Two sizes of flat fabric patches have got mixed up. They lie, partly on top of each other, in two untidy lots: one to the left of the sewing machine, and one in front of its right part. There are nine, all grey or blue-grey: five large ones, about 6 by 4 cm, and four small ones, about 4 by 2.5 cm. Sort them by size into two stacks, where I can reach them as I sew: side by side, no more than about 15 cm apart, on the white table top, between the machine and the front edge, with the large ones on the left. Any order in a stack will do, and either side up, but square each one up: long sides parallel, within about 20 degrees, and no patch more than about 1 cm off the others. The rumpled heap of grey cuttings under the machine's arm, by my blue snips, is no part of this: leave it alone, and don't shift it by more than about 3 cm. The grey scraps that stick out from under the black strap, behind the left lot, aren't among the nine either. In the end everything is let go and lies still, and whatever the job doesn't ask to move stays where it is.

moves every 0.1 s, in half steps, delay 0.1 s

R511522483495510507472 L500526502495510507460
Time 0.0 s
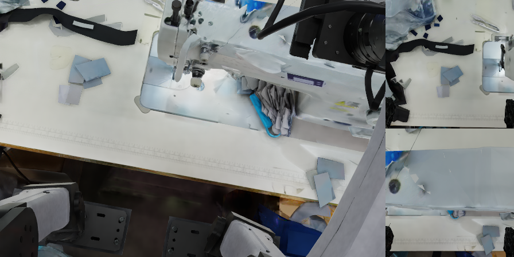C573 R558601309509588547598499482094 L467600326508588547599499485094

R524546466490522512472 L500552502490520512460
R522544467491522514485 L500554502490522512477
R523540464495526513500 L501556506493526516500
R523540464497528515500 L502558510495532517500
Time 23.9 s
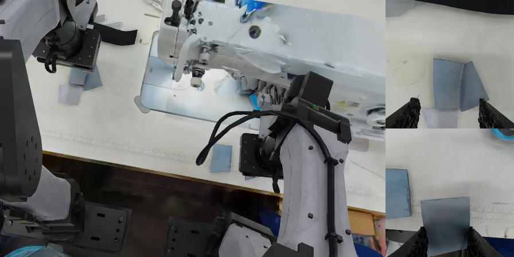C573 R550670280500600500600500491035 L465667328501599513599501485052

R501500496 L501496504
hold
hold
hold
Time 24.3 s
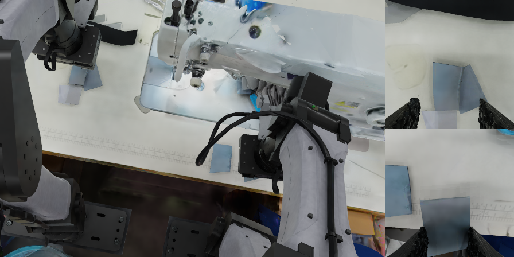C573 R550670279500600499600500491035 L466666329502599514599500485052

hold
R489502504500502500500 L494524493500502502495
R477504509500506500500 L492546489500504502495
R466506511500508500500 L491556488498504500495
R464508512500512500500 L494560483
R464510512500514500500 L498544488
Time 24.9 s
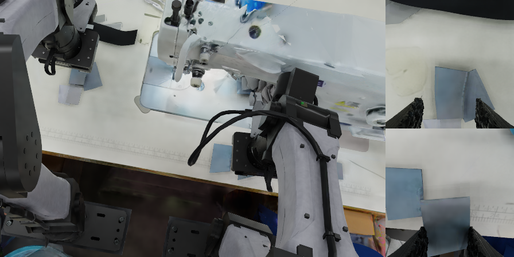C573 R546670280500600499600500491035 L465670329502599515599501484046

R466512513500516500500 L500530490
R466514515502516500500 L501522487
R469516517502516500500 L501522484
R477512519504514499500 L502522479494500501500
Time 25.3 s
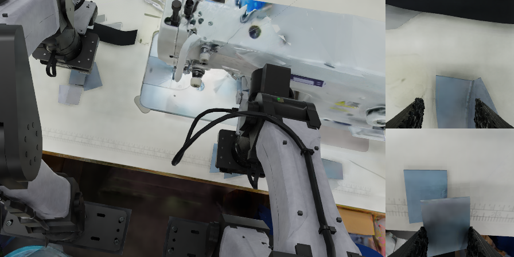C573 R540671280500600497599500487035 L464673331502599516599501483045

R484514520506514499500 L501524477494500499500
R488516519506512501500 L501522477492500500500
R487518517506510501500 L501522477492500500500
R490518519504506501500 L501522477492500500500
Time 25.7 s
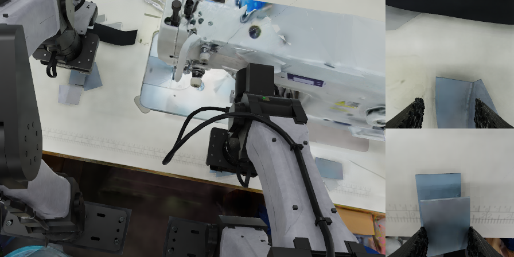C573 R537673281500600497598499482035 L464673331502599517599501483045

R494518518506504501500 L501524477494500499500
R495520517506504501500 L502524481
R497520515506502501500 L501518487
R497514517 L499510496
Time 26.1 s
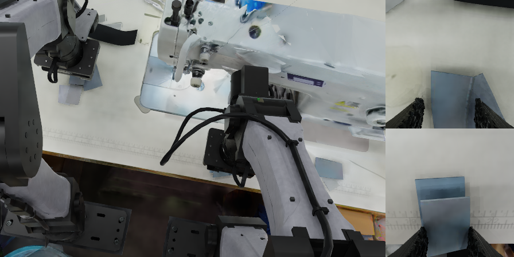C573 R537675281500600496598499480035 L464676328502599514599501483045

R497510517506500501500 L501508496
R497506517506500501500 L501508496
R497506515 L501508494
R497506513 L500508492
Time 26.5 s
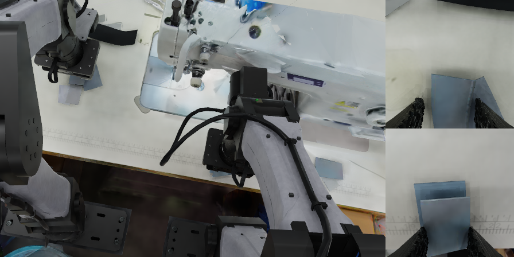C573 R537676282500600497598499480035 L464676329502599515599501483045

R497506513 L500506492
R498504511 L500506492
R500502508 L500506492
R499500504 L500506492
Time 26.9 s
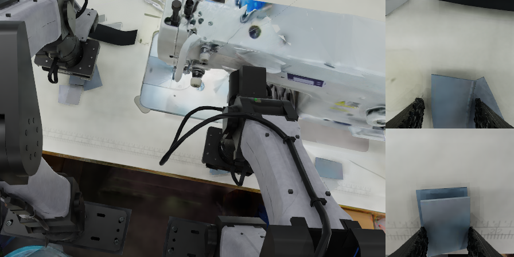C573 R536676283500600498598499480035 L464676329502599515599501483045

L500506492
L501506494
L500506492
L500506492
R500500498500500500514 L500506492496500501495
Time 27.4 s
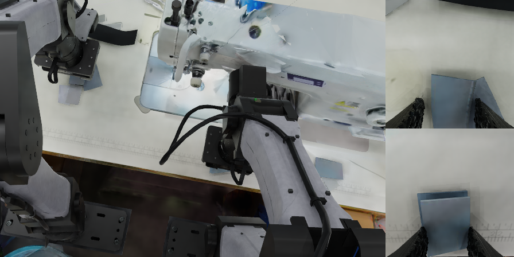C573 R536677283500600499598500480035 L464676329502599515599500483045

R500498498500500500512 L501506494496500501495
R502480498500506500507 L498506492496500503495
R504462499502510500500 L496504493497500505495
R525446495504526499500 L496504493497500505495
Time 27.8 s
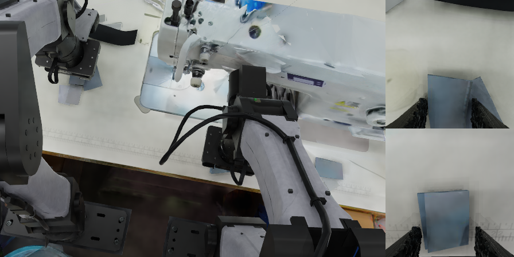C573 R536676283500600499598500479047 L465676329504599515599499483038

R547434492506540499500 L495504495497500505495
R570444485505550495500 L494504493497498505495
R579456477501552494500 L494504493497500505495
R583472478498552490500 L493504495497498507495
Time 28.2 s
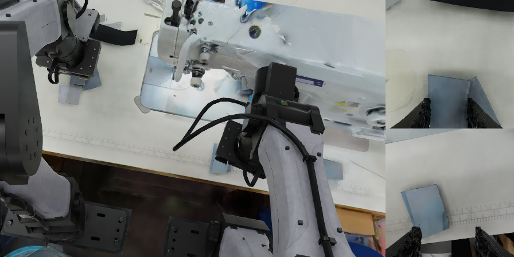C573 R543669283500600503592501460047 L466676329505599515598498483033

R589478485499550488500 L492504493497498507495
R596480490501550485500 L492504493497498507495
R603482493501550485500 L492504493497498507508
R607484494505550483500 L492504493497498507500
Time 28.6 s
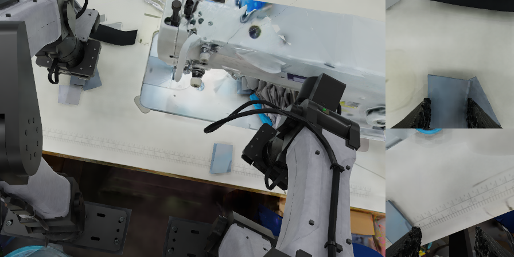C573 R555668280502600502576500435047 L466676329505599515598498483033

R610486497506548482500 L492504493497498507500
R586486500506534482500 L492504493497498507500
R584482501507530484500 L492494493497498507500
R582478499507530484500 L492484493497498507500
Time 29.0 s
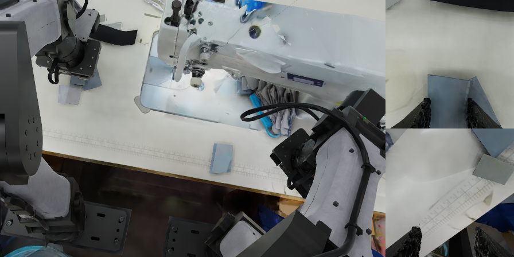C573 R566668277506600502559498419047 L466676329505599515598498483033

R585476496507532486500 L492478493497500507500
R567478500505524487500 L493476497499498506500
R551486501506518489500 L493464497499498506500
R539492502504514491500 L493454497499498506500
